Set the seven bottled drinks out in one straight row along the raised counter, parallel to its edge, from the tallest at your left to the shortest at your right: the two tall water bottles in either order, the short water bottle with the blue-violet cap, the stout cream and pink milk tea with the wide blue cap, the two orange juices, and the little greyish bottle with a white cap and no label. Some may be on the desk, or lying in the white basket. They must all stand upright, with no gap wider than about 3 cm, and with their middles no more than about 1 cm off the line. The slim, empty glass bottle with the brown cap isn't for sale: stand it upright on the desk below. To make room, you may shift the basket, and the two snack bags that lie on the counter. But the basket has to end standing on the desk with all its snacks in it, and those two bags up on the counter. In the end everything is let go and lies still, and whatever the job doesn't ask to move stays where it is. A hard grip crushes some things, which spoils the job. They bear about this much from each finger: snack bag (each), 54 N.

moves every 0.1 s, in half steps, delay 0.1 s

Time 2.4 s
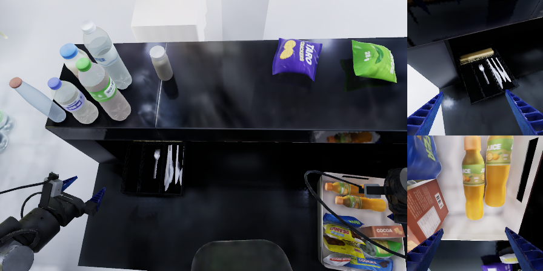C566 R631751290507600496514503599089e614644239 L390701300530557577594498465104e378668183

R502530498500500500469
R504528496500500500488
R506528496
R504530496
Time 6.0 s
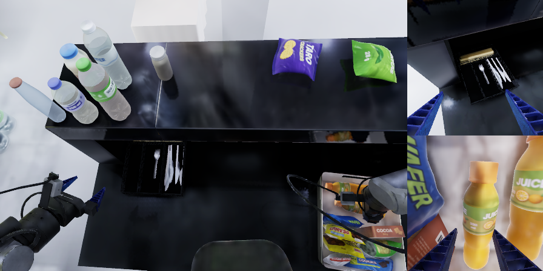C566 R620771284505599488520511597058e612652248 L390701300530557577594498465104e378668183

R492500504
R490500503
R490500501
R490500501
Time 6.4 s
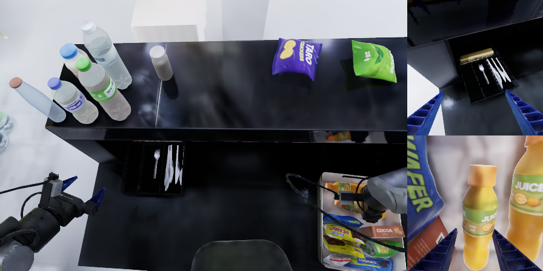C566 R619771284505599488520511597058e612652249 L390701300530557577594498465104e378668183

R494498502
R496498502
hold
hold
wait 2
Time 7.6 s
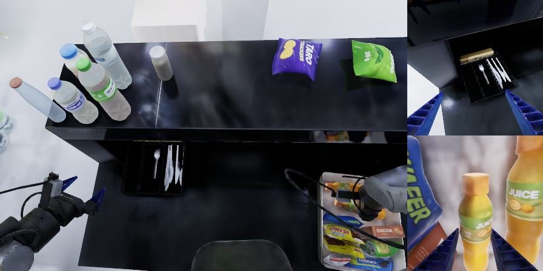C566 R617772285505599488526510596045e611653250 L390701300530557577594498465104e378668183

R504502500502502500486
R504502500502500500486
R504494500500500500486
R504486500
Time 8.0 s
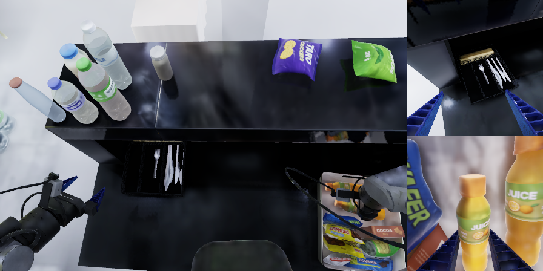C566 R617772285505599488526510596045e611652250 L390701300530557577594498465104e378668183

R502476502
R500470506
R498478508
R498478506
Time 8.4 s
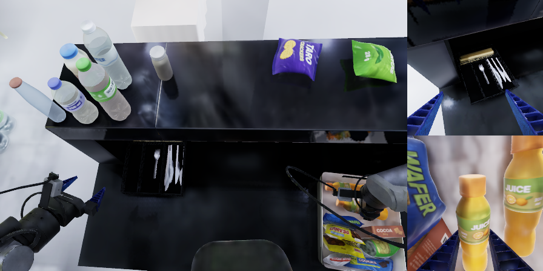C566 R617768286505599488527510596045e612651248 L390701300530557577594498465104e378668183

R498472506
R500478506
R498478508
R498472506
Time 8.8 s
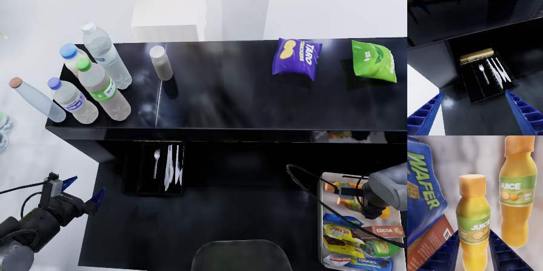C566 R617764286505599487527511596045e612649247 L390701300530557577594498465104e378668183

R500478508
R500478506
R498472504
R498478506
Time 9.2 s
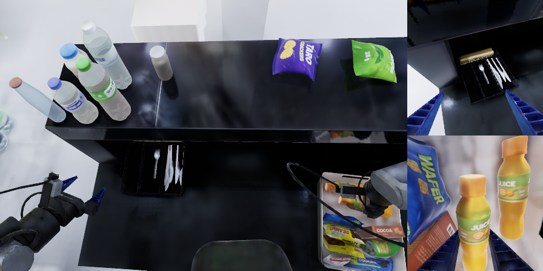C566 R617759286505599487527511596045e612647246 L390701300530557577594498465104e378668183

R498490506
R500496502
R500496502
R500496504
R502496504
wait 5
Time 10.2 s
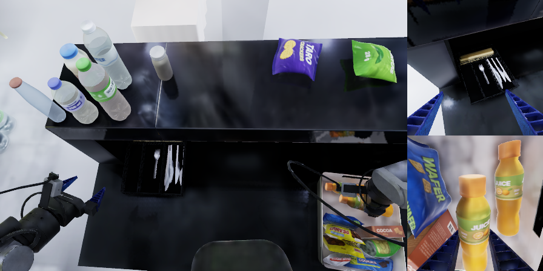C566 R617758287505599488527510596045e613645244 L390701300530557577594498465104e378668183

hold
R498490504502504500490e500494496
R491458518506512504490e503482484
R476420529511522513490e504468470
R462384542517530523490e505460454
R443356545520534531490e505460440
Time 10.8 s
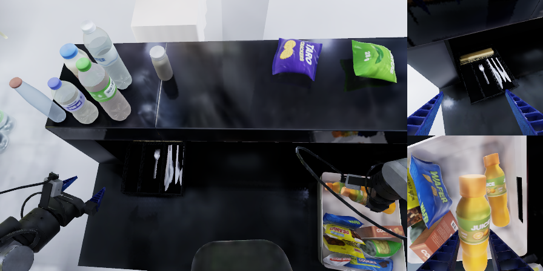C566 R612742292494600495541507591045e613641238 L390701300530557577594498465104e378668183

R430334540526532539490e508468426
R412320531529526550490e509482416
R403316511527518556490e509500416
R404320493529508556490e508516422
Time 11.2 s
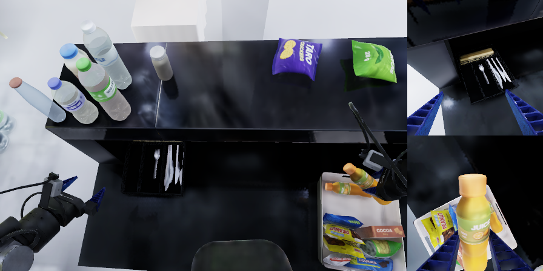C566 R594705297460590517556510582045e615637223 L390701300530557577594498465104e378668183

R413334477527500554490e508528430
R428358468523494547490e505532446
R448394469520494535490e504530462
R471436480513496521490e501520476
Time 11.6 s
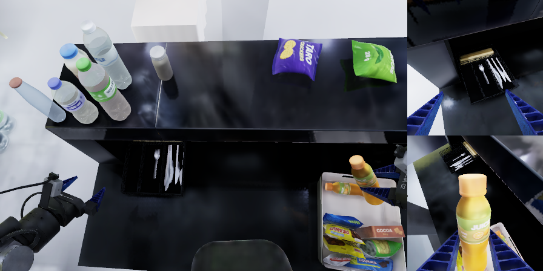C566 R580676290433568529551514585045e616641212 L390701300530557577594498465104e378668183

R484474493506496508490e500506494
R494492502
R498496504
R496496504
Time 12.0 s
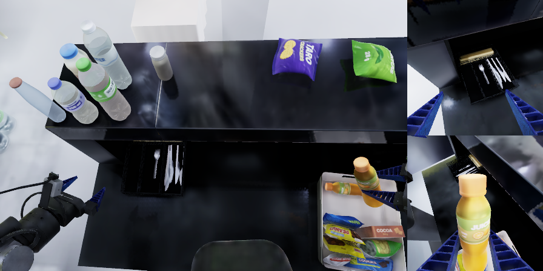C566 R578673289430565529549514586045e616643209 L390701300530557577594498465104e378668183

R496496504
R496496504
R498498502
hold
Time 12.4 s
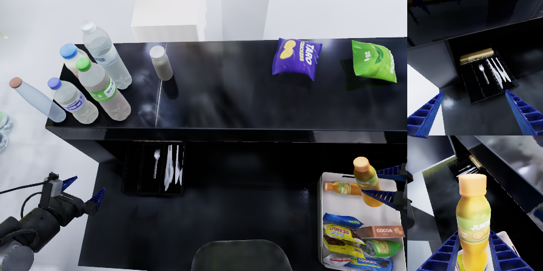C566 R578673289430565529549514586045e616642211 L390701300530557577594498465104e378668183

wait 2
R492494508502500502490e500498504
R471480526508494506490e501492516
R443462551515486511490e500482538
R418446572523484517490e497476554
R397432587527484523490e494472568
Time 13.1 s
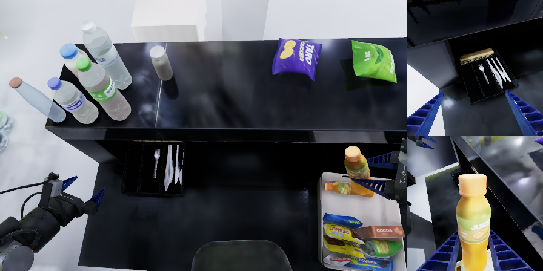C566 R566664300422555530540507591045e615639218 L390701300530557577594498465104e378668183

R378422597527484527490e487468583
R366416607526486531490e477466597
R360418612524490531490e468468602
R358424614522498531490e456470604
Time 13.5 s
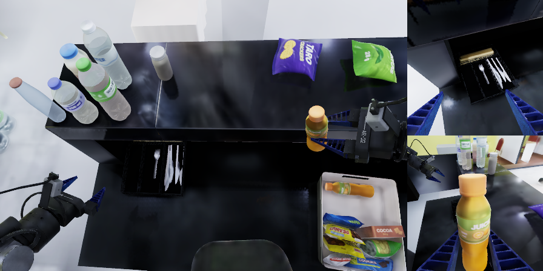C566 R537646322409529530530495595045e611633236 L390701300530557577594498465104e378668183

R358438614516504531490e446476601
R362458615511510525490e436480601
R372482611505514520490e431486594
R382506604501516514490e425492586
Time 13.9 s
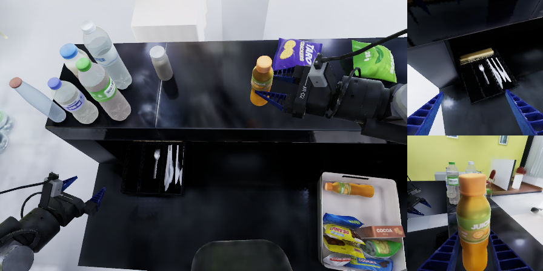C566 R507635347408506538537493592045e598629257 L390701300530557577594498465104e378668183

R393530592496518506490e426498574
R406544577494520502490e428502562
R419550560494518498490e435504549
R436554543492512496490e444504539
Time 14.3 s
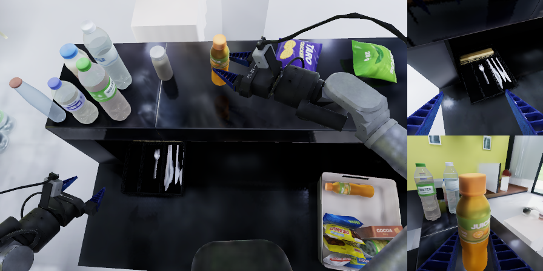C566 R486644364414506551551498586045e584628271 L390701300530557577594498465104e378668183

R454542528494508496490e459504526
R477522517498506496490e477502515
R492504506e492500506
R500494502
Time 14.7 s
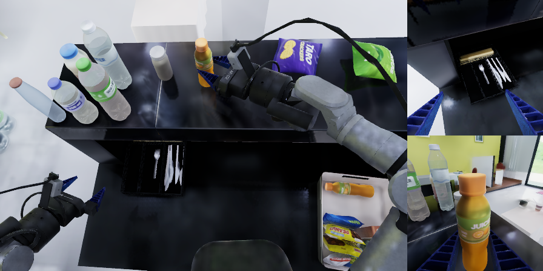C566 R480651368417509554555500584045e577629276 L390701300530557577594498465104e378668183

R500494500
R500492498
R498492498
R498492498
R498494498
